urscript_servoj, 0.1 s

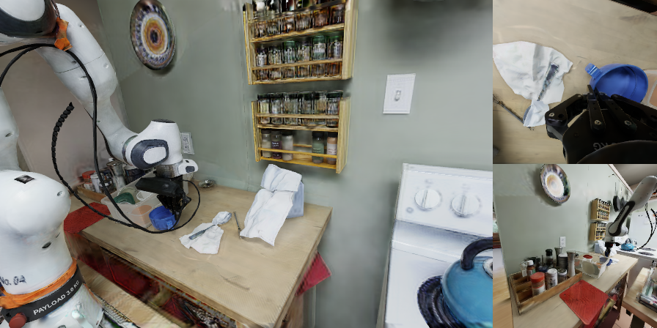R joints 10 1 -4 -157 13 157 -19, 388 45 59, -2 9 -100, -19 98 9, 4. Camera -91 -590 519, 78 51 -35, 52 -85 -8
servoj([0.1707, 0.0194, -0.0693, -2.7422, 0.2280, 2.7362, -0.3394])
rq_move(244)

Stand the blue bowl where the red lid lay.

servoj([0.1737, 0.0540, -0.0650, -2.7221, 0.2444, 2.7550, -0.3480])
rq_move(254)
